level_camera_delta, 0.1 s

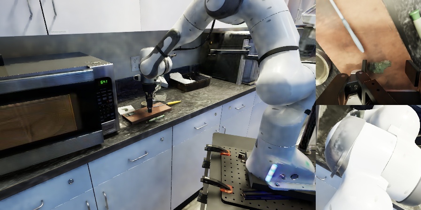R -55 460 965, 0 100 -2, 14 -2 -99, 62. Camera 496, 0 41 91, 100 1 0

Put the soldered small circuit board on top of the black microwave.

R494506508502500499499
